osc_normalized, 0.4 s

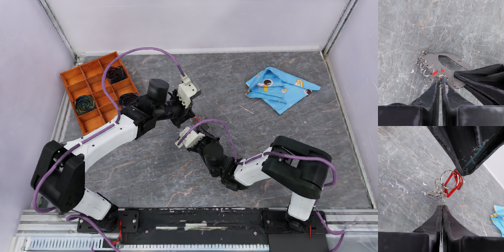R 297 2 108, 90 42 -13, 42 -70 58, 2. L 324 26 164, 44 -74 -51, -86 -52 0, 2. Camera -164 2 955, 49 4 -87, 1 -100 -4

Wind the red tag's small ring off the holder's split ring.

[0.014, -0.014, 0.001, -0.005, 0.002, 0.000, 1.00, 0.000, -0.002, 0.002, 0.002, -0.002, -0.003, 1.00]
